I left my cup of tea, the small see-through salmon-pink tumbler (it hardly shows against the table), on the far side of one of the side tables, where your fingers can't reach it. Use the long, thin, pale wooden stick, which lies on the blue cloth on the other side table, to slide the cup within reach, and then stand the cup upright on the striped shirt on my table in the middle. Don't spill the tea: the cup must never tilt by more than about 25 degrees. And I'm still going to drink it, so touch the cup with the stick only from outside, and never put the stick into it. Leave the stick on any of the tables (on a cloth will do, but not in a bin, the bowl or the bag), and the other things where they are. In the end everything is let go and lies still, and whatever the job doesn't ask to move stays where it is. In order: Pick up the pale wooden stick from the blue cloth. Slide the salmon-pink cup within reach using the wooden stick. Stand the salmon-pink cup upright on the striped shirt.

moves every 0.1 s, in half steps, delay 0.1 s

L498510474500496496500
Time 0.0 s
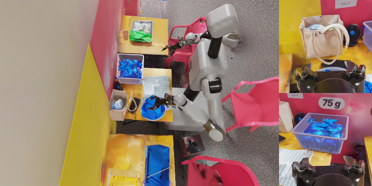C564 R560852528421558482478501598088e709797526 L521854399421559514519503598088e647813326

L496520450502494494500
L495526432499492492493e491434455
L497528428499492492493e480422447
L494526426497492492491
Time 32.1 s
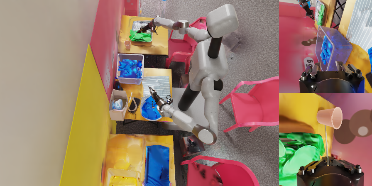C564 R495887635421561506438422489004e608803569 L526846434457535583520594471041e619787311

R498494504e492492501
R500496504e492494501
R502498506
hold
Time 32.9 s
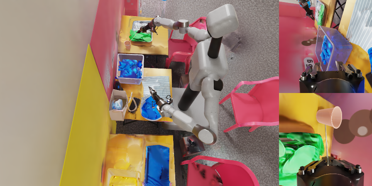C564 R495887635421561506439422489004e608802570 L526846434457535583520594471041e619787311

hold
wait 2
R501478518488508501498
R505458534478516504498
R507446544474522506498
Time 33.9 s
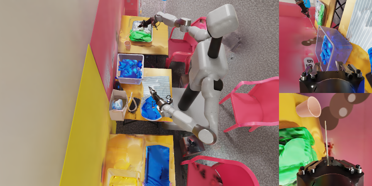C564 R499874646418557511446419523004e614800572 L526846434457535583520594471041e619787311

R538506449483524517498
R542512441483522517498
R544512441483522517498
R544510445483524517498e582486500
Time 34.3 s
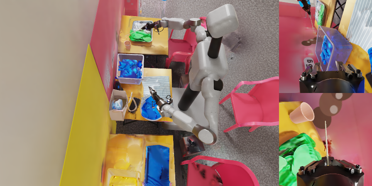C564 R508875639415548521465417544004e638801574 L526846434457535583520594471041e619787311

R544510447483526517498e572490495
R544510447483524515498
R546514444481524515498
R542520449477524514498
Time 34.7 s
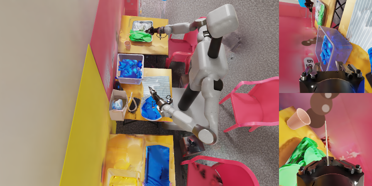C564 R518877631415540534486420558004e652800573 L526846434457535583520594471041e619787311

R538526449475522514498
R533526455475516510498
R529532460472512506498
R522532468474508504498
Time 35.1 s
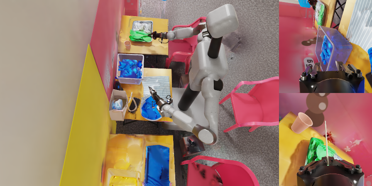C564 R526882622417540539501432573004e661805568 L526846434457535583520594471041e619787311

R522538466472506502498
R520538470472506502498e518522477
R520538470472506502498e516524477
R520540472472506502498
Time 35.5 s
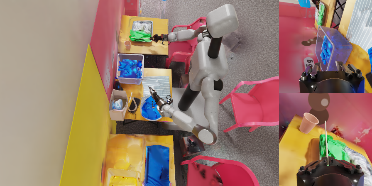C564 R530890616418547534506448585004e665809564 L526846434457535583520594471041e619787311

R520540474472506500498
R522540474472506500498
R522540474474506502498
R524542474472506500498
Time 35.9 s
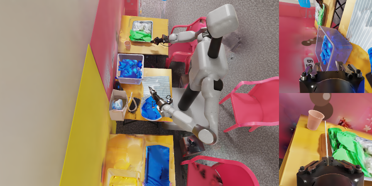C564 R533898610419552527510467594004e667812561 L526846434457535583520594471041e619787311

R522542474472506500498
R511522489486504501498
R511520487486504501498
R509522483482504501498
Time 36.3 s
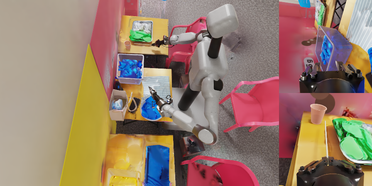C564 R537905606420556521513482597004e668815558 L526846434457535583520594471041e619787311

R513524485484504501498
R507514491490502501498
R506512494492502501498
R504510494492502501498
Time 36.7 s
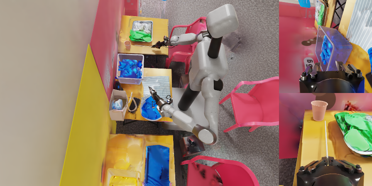C564 R539909603420558517515491598004e668816556 L526846434457535583520594471041e619787311

R505512492492502501498
R506510494494502500498
R506510494494502500498
R506510494492502501498
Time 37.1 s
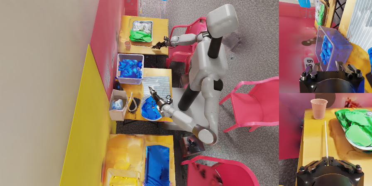C564 R540911601420559516516496599004e668817556 L526846434457535583520594471041e619787311

R506510494492502501498
R502504496
R500500498
hold
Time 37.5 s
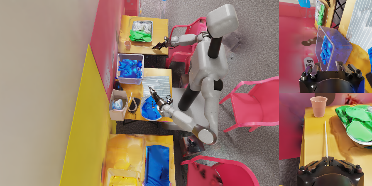C564 R541913600421559514517500598004e668818555 L526846434457535583520594471041e619787311

hold
R498498500500500502526
R498498498500500502526
R500500500500500500520
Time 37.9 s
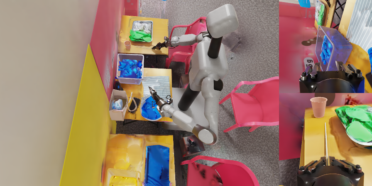C564 R541913600420559514517500598016e668818555 L526846434457535583520594471041e619787311

R500500500500500500505
hold
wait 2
R494472500500498500509
R488444499500498500509
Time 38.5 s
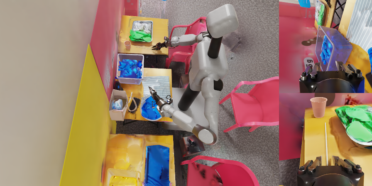C564 R541912600420559514517500598029e668818555 L526846434457535583520594471041e619787311

R466438501500502502514
R452450496500506502510
R439468494500510502512
R432478497500512504508
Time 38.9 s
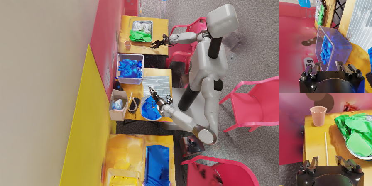C564 R534902601421559517521500598044e667816556 L526846434457535583520594471041e619787311

R431490491498514504510
R435494493500514502507
R433492493500512502510
R433492495500512502507
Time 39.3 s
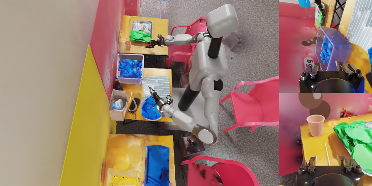C564 R520899601422557525531500595056e659823554 L526846434457535583520594471041e619787311

R436494497500514500510
R435494495500514500507
R433492493500512502510
R435494495500512502507
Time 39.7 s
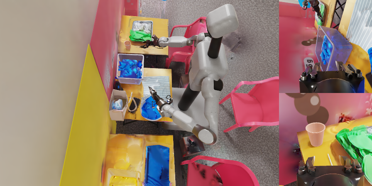C564 R507897600424556533540500592067e647829550 L526846434457535583520594471041e619787311

R436496497500514502511
R438496497500512502508e432526469
R462498495500506500505
R470500500500508500507
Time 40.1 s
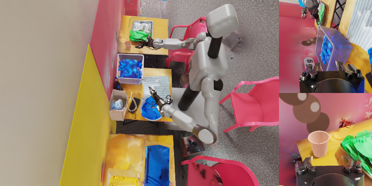C564 R494895600426554540548500588078e635834545 L526846434457535583520594471041e619787311

R468500502500508500506
R463500493498506500500
R476500500
R480502498500504498505
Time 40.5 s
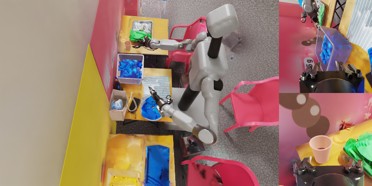C564 R488894600428554543552501585083e628836543 L526846434457535583520594471041e619787311

R484504499500504498505
R485504493500504500500
R490504499
R488504495
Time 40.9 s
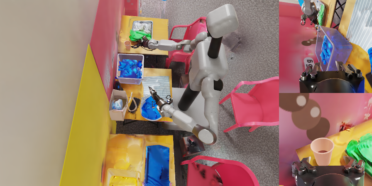C564 R484894600429554546555501584087e624836541 L526846434457535583520594471041e619787311

R488500499500502500500
R488500497
R492502497
R498502500
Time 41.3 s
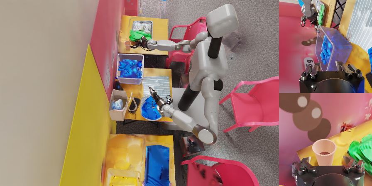C564 R482893600430554546556501583087e621836540 L526846434457535583520594471041e619787311

R500504498
R500504498
R500504498
R500504498
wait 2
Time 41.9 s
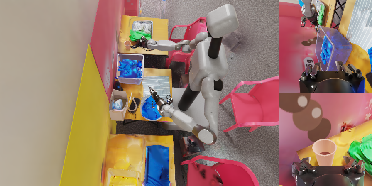C564 R482894600430554546556501583087e620836540 L526846434457535583520594471041e619787311

hold
R484514505500502500500
R469526510
R463534513500500498500
R467536520
R470534522
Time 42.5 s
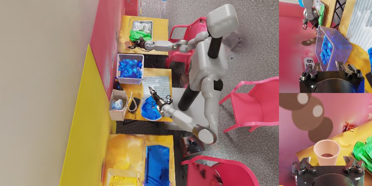C564 R475898602430554547556501583087e612834539 L526846434457535583520594471041e619787311

R472532522
R474530522
R476528522
R489518513
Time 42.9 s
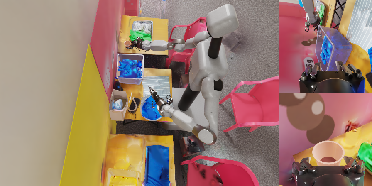C564 R468903606430553547556500583087e601831538 L526846434457535583520594471041e619787311

R502510506
R504506500500500498460
R502504500500500498460
R502504500500500498460
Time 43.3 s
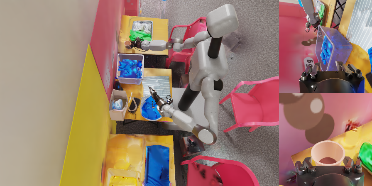C564 R468905607430554547556500583070e597829538 L526846434457535583520594471041e619787311

R502502500500500500460
R502502500500500500460
R502502500500500500460
hold
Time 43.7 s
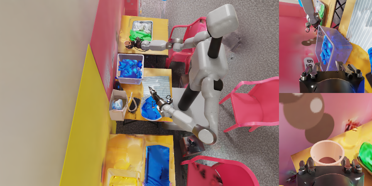C564 R468905607430554547556500583063e598829538 L526846434457535583520594471041e619787311

hold
R502478500
R504454498
R508434497
R509428491
R513438487
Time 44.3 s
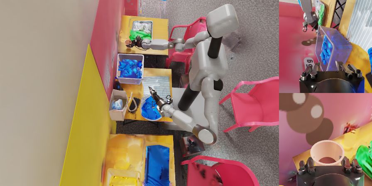C564 R470898606431555547556499583063e604831540 L526846434457535583520594471041e619787311

R513444489
R506462496
R498480502
R496492504
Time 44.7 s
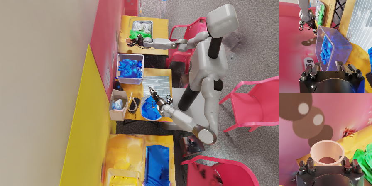C564 R473891604431555547556500583063e610833541 L526846434457535583520594471041e619787311

R498494504
R498492504
R498492504
R498494504
R498496504
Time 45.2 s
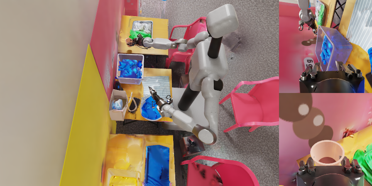C564 R473890604431554547556500583063e610833541 L526846434457535583520594471041e619787311

hold
hold
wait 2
R521498484500498500490
R542498469500494500490
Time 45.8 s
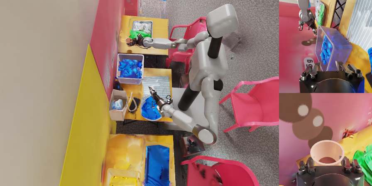C564 R473889604430554547556500583063e612833541 L526846434457535583520594471041e619787311

R557500460500490500490
R557494458500490500490
R555492458500492500490
R553494456500492500490
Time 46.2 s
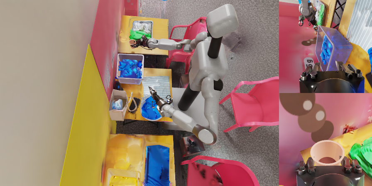C564 R484889596428555543551500586063e626836542 L526846434457535583520594471041e619787311

R555494456500490500490
R557494458500490500490e575488516
R557494458500490500490e571484517
R555494456502490500490
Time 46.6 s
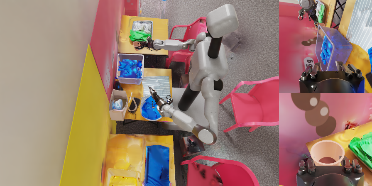C564 R495888588426555538546501589063e640835544 L526846434457535583520594471041e619787311

R555496454500490500490
R555494456500492500490
R555494456500492502490
R555494452500490502490e565474509
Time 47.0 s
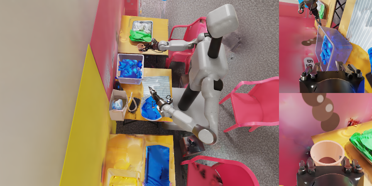C564 R507888580424555534541500591063e654832545 L526846434457535583520594471041e619787311

R554498450500490500490e561470511
R550496448502490498490
R550498444500490498490
R546494446500490500490
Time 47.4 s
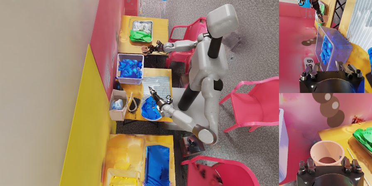C564 R518887570422555529535500594063e666827546 L526846434457535583520594471041e619787311

R544496445500488502490
R542496441500488502490
R542498439500490500490
R537498435500490500490
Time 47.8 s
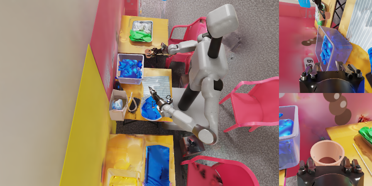C564 R526886560419554523528500596063e675822545 L526846434457535583520594471041e619787311

R535500431500490498490
R533500431498490498490
R529498428498488500490
R527500428500488500490
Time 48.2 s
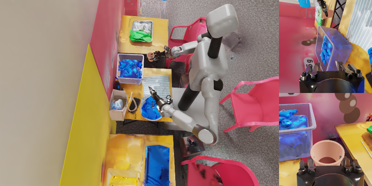C564 R533886547418555518521500598063e681819544 L526846434457535583520594471041e619787311

R523502426500488500490e521496482
R521500426498490500490e519500481
R518500424498490500490
R514498425500490500490
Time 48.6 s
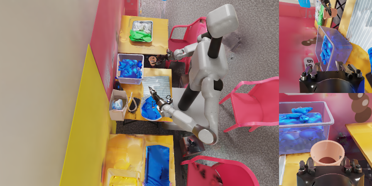C564 R537886533417554511513500599063e685818541 L526846434457535583520594471041e619787311

R510500425498490500490
R510502425498488500490
R508500425500490500490
R506498425498490500490
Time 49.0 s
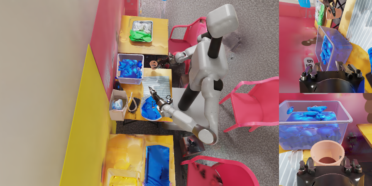C564 R539886519416554505506499600063e685818540 L526846434457535583520594471041e619787311

R504498423498490500490
R506500425500490500490e501514480
R506498423498490500490
R506498425498490498490
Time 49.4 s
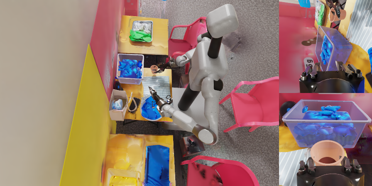C564 R540886505416554499499500600063e685820537 L526846434457535583520594471041e619787311

R506498425500488500490
R506496423498488500490
R506498425498490500490
R503496432500492500490
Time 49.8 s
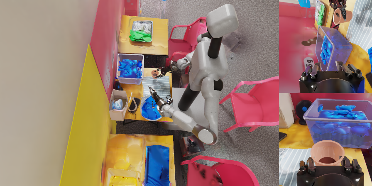C564 R542886490417555493491500600063e684823535 L526846434457535583520594471041e619787311

R505500454
R503504464498496500490
R503510466498496500490
R504514468500496500490
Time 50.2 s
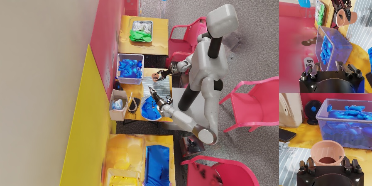C564 R542887481417555489488500599063e682826533 L526846434457535583520594471041e619787311

R502510474
R501512482e503506482
R501512488
R503514490
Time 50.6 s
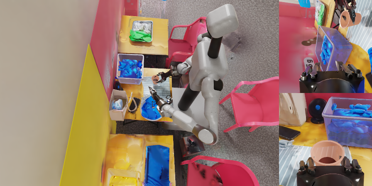C564 R542889477417555489486500599063e682827530 L526846434457535583520594471041e619787311

R501512490
R501510490
R501510492
R501510490
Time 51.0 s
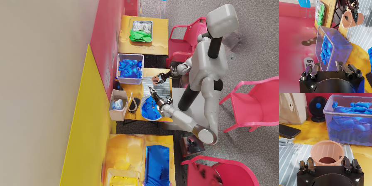C564 R543891476417555489486500599063e681828529 L526846434457535583520594471041e619787311

R501506492
R502500494
R502498496
R502500496
R502500496
R502500496
R502500496
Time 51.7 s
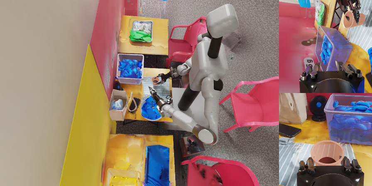C564 R543892475417555488486500599063e681828528 L526846434457535583520594471041e619787311

hold
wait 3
R500504500
R500510500
R500510500
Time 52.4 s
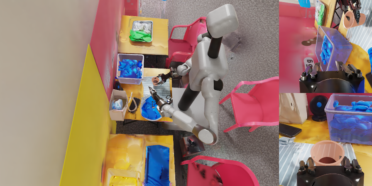C564 R543893475417555488486500599063e681829528 L526846434457535583520594471041e619787311

R498510498
R496510498
R498508500
R498508500
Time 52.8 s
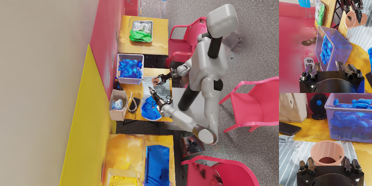C564 R543895475417555489486500599063e681829528 L526846434457535583520594471041e619787311

R498510500
R500512500
R500500500
R500500500500500500490
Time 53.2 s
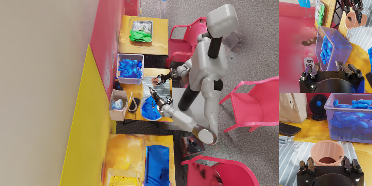C564 R542895475417554488486500599063e681829528 L526846434457535583520594471041e619787311

hold
hold
hold
hold
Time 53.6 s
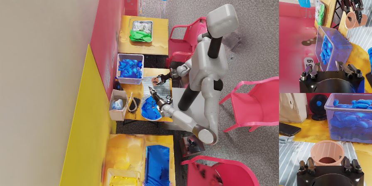C564 R542895475417554488486500599063e681829528 L526846434457535583520594471041e619787311

R500500500500500500526
R500500500500500500526
R500500500500500500523
R500500500500500500508
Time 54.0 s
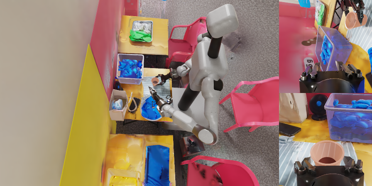C564 R542895475417554488486500599084e681829528 L526846434457535583520594471041e619787311

hold
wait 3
R522486502
R545472507
R559458510
